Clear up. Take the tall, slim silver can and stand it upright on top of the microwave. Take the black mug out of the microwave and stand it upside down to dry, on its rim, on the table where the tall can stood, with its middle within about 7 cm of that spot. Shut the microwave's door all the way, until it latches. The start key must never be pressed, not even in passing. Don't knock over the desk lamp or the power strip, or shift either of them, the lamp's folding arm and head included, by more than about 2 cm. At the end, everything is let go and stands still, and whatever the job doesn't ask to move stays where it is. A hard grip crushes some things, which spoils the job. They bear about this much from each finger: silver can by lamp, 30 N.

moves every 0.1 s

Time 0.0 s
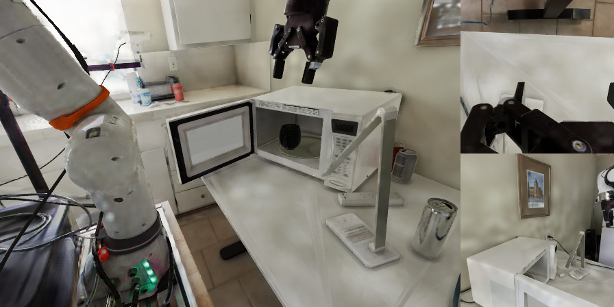C525 R529519369480598494458497591088e427454344

R516501500499506499500
R531502500499513497500
R557503500498523495500
R577503499498530494500
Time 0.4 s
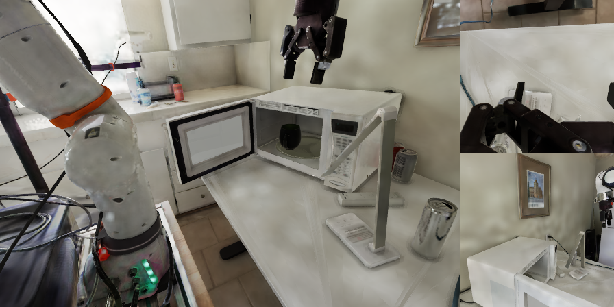C525 R537520369483598495470500595088e432453346

R590504500498534493500
R596505501498536493500
R598504501498537493500
R599503502498538493500
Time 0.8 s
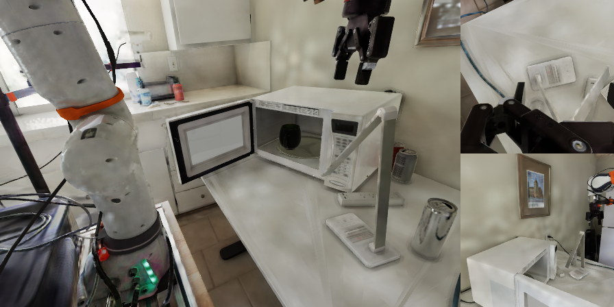C525 R562522369490599497505503600088e450454352

R599502502498538493500
R599502502498538493500
R599502501497537493500
R600502501497537492500
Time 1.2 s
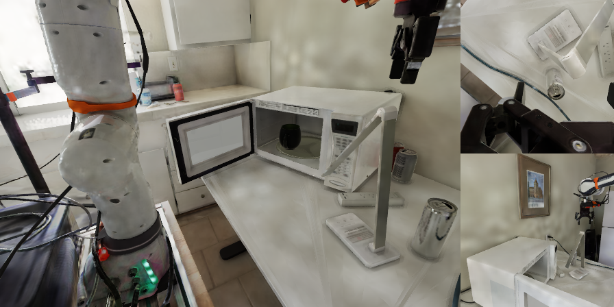C525 R584523369496600497537504593088e468458357

R600505501497539492500
R600509501497541492500
R592524501495546492500
R584538501493551493500
